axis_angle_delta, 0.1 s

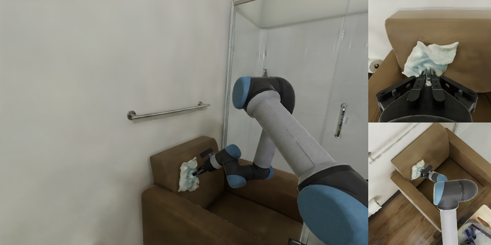R 688 -227 -76, 74 4 -67, 5 -100 0, 10. Camera 150 542 448, 62 -75 -23, -77 -64 2

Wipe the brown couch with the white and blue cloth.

position: -1.1 0.0 -2.8; rotation: 0.91 -0.17 -0.37 4.0; gripper: 0.0
